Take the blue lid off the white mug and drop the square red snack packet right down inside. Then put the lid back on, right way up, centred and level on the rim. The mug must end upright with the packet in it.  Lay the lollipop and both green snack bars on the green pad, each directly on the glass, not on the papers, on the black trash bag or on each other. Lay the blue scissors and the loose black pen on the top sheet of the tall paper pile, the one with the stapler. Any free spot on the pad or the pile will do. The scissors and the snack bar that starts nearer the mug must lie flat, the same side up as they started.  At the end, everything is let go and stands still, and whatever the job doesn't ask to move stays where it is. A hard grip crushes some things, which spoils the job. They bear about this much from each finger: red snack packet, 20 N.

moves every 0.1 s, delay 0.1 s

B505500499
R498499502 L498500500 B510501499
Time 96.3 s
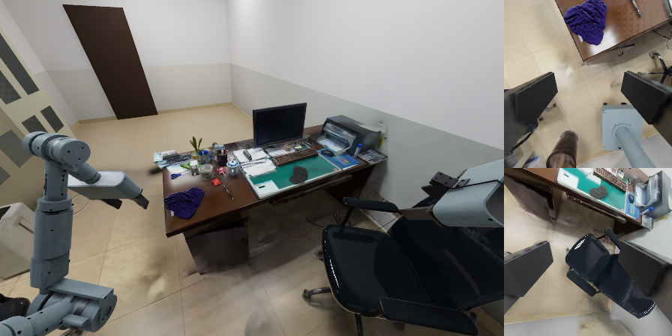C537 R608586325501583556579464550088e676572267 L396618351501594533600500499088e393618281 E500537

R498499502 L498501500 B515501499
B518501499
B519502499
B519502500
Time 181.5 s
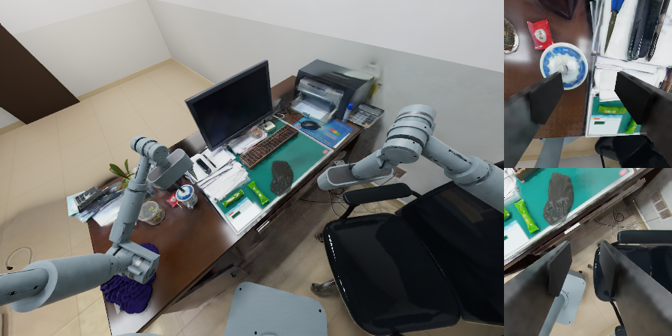C554 R547637322497594533599500511037e626590263 L398661351500598518569487571070e374634270 E514554

L441520498501495503500
L445524494501495502500e482505471
L449526492502495502500e487506470
L461522492501496502500
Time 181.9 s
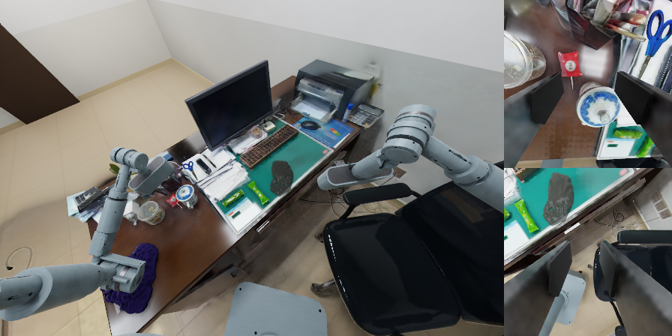C554 R547637322497594533599500511037e626590263 L372671350496598521564487576070e363635260 E514554

L472516494500497501500
L486508497
L497501499
hold
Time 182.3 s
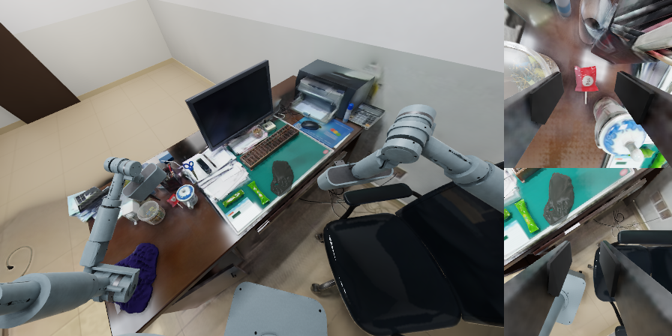C554 R547637322497594533599500511037e626590263 L364675349494598521561487578070e361636254 E514554

hold
L502510500
L503520500
L504529499500501500500
L505535499
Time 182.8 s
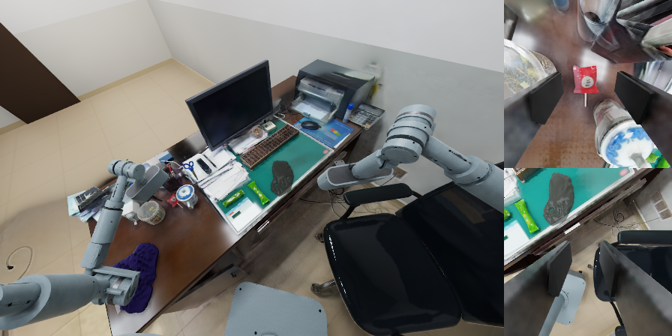C554 R547637322497594533599500511037e626590263 L365682349494597522562486577070e361637252 E514554

L503532498
L501526498
L500520499
L500516498
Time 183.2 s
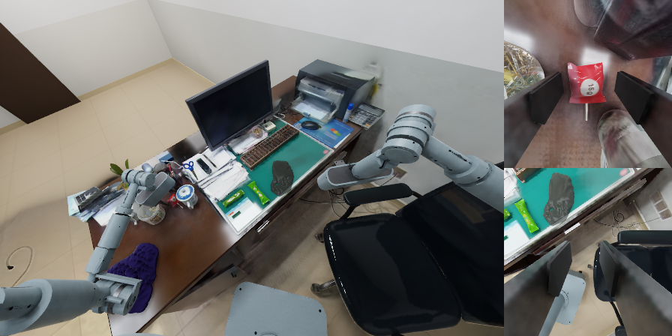C554 R547637322497594533599500511037e626590263 L366694349494597522562487577070e363638248 E514554

L500508499e506502498
Le506502500
hold
hold
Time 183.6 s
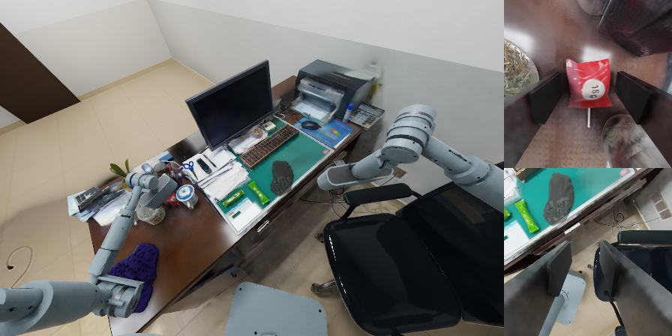C554 R547637322497594533599500511037e626590263 L366697349494598521562487577070e364639247 E514554

hold
L500500500500500500475
L500500500500500500475
L500500500500500500490
